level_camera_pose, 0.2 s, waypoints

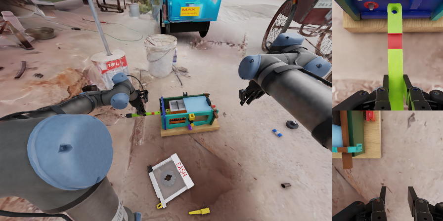R 421 457 453, 0 100 1, 99 0 12, 32. L -170 625 530, 26 97 4, 12 1 -99, 20. Camera 750, -2 75 66, 100 3 0
R605614363500600501599500512032 L457656382526597504512501401020

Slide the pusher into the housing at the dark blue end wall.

R605614363500600500599500512033 L460656383526597504512501401000
